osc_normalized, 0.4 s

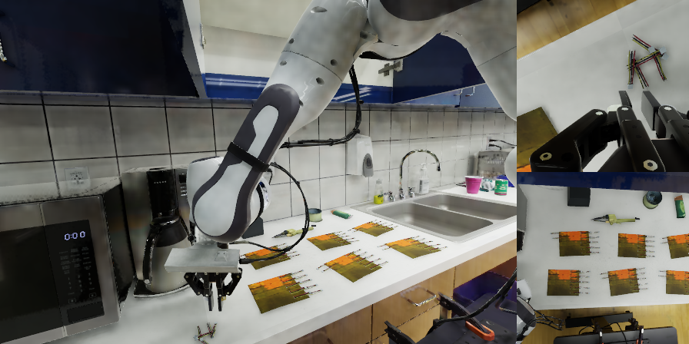R 412 416 55, 3 1 -100, 44 90 3, 18. Camera -46 487 424, 91 -39 -13, -40 -91 -5

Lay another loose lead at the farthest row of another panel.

[0.001, -0.006, -0.001, 0.000, 0.001, 0.004, 0.60]
